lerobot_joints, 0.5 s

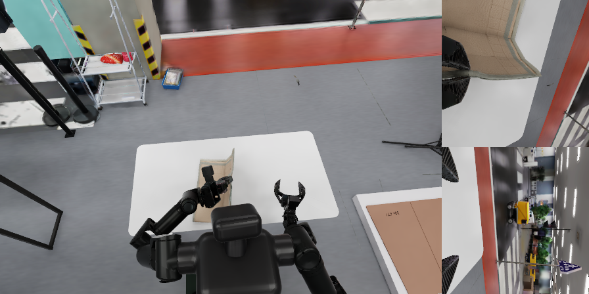R joints 38 -23 -1 -125 -19 -5 -26, 410 -345 173, 97 -23 -10, -23 -97 2, 94. L joints -20 34 -40 -128 96 28 61, 435 -17 182, 64 -44 -63, -14 -88 46, 9. Camera -138 39 1428, 53 -2 -85, -7 -100 -2
{"right_j1.pos": 37.9, "right_j2.pos": -22.5, "right_j3.pos": -1.1, "right_j4.pos": -124.5, "right_j5.pos": -19.4, "right_j6.pos": -4.9, "right_j7.pos": -25.8, "right_grip.pos": 100, "left_j1.pos": -20.0, "left_j2.pos": 34.2, "left_j3.pos": -40.2, "left_j4.pos": -128.0, "left_j5.pos": 95.5, "left_j6.pos": 28.0, "left_j7.pos": 61.2, "left_grip.pos": 10}

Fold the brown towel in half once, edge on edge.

{"right_j1.pos": 37.9, "right_j2.pos": -22.5, "right_j3.pos": -1.1, "right_j4.pos": -124.5, "right_j5.pos": -19.4, "right_j6.pos": -4.9, "right_j7.pos": -25.8, "right_grip.pos": 100, "left_j1.pos": -0.5, "left_j2.pos": 53.2, "left_j3.pos": -19.6, "left_j4.pos": -120.2, "left_j5.pos": 104.8, "left_j6.pos": 22.9, "left_j7.pos": 20.1, "left_grip.pos": 0}
